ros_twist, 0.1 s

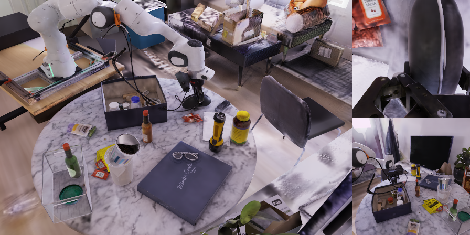R 708 363 37, 6 8 -99, -83 56 0, 62. Camera 1427 -648 972, -50 57 -65, 75 66 0

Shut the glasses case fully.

twist: {linear: {x: 0.000, y: 0.000, z: 0.000}, angular: {x: -0.01, y: -0.04, z: 0.01}}
gripper: {position: 0.021}
